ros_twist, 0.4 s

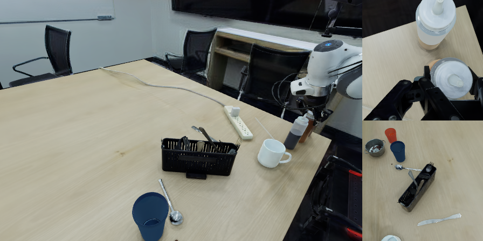R 316 -270 118, -17 -35 -92, -91 42 1, 49. Camera 367 607 546, 48 -66 -58, -78 -62 5

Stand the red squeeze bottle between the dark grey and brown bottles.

twist: {linear: {x: -0.001, y: 0.001, z: 0.001}, angular: {x: 0.00, y: 0.00, z: -0.01}}
gripper: {position: 0.009}
